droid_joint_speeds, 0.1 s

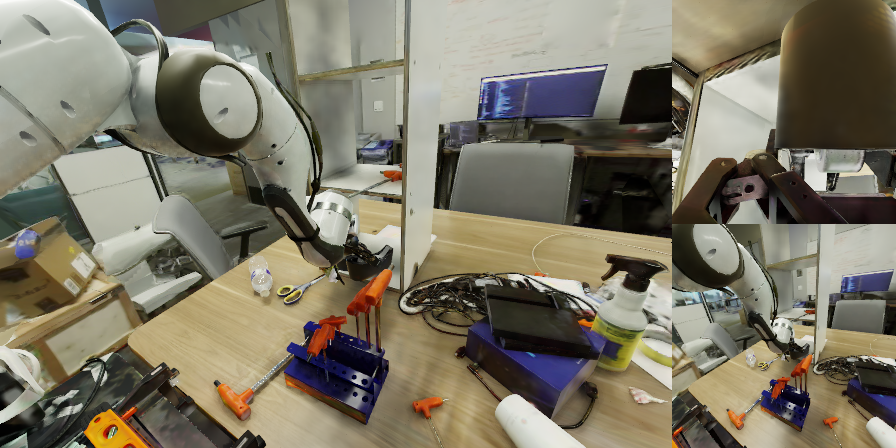R joints 3 63 0 -79 -99 157 123, 795 10 80, 62 -36 -70, 49 87 -1, 58. Camera 134 -344 553, 73 54 -42, 56 -82 -8

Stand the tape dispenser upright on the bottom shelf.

[-0.12, 0.30, 0.11, 0.44, 0.21, -0.01, -0.37, 0.78]
